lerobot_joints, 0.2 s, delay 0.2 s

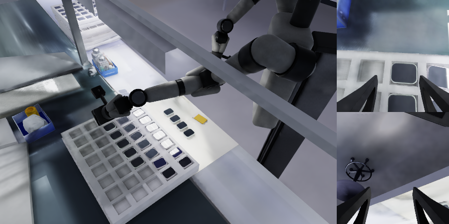R joints -64 80 -95 -122 -90 -35 -24, 260 -243 96, 17 5 -98, -29 96 0, 56. L joints -20 -36 47 -86 -83 12 -71, 641 214 116, 63 -34 -70, -52 -85 -6, 55. Camera 170 806 846, 20 -67 -71, -96 -29 0
{"right_j1.pos": -64.0, "right_j2.pos": 80.1, "right_j3.pos": -94.9, "right_j4.pos": -121.8, "right_j5.pos": -90.0, "right_j6.pos": -34.6, "right_j7.pos": -23.8, "right_grip.pos": 62, "left_j1.pos": -20.4, "left_j2.pos": -35.7, "left_j3.pos": 47.1, "left_j4.pos": -86.2, "left_j5.pos": -83.2, "left_j6.pos": 11.7, "left_j7.pos": -70.9, "left_grip.pos": 61}

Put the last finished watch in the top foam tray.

{"right_j1.pos": -64.0, "right_j2.pos": 80.1, "right_j3.pos": -94.9, "right_j4.pos": -121.8, "right_j5.pos": -90.0, "right_j6.pos": -34.6, "right_j7.pos": -23.8, "right_grip.pos": 62, "left_j1.pos": -18.7, "left_j2.pos": -36.8, "left_j3.pos": 45.6, "left_j4.pos": -89.4, "left_j5.pos": -83.6, "left_j6.pos": 12.4, "left_j7.pos": -73.1, "left_grip.pos": 60}
